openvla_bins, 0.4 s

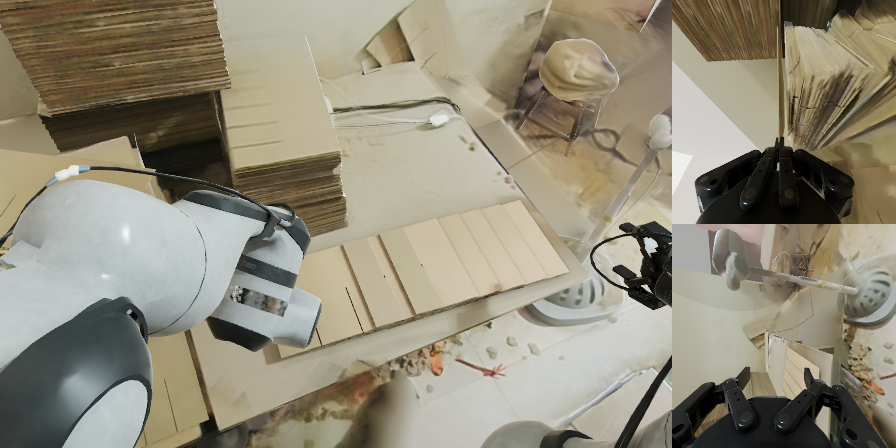R 517 40 962, -32 -45 83, 13 85 51, 89. L -360 48 817, -94 -27 21, 1 60 80, 2. Camera 929, 0 -59 -80

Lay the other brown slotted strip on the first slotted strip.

128 128 128 128 128 128 255 128 128 128 128 128 128 0
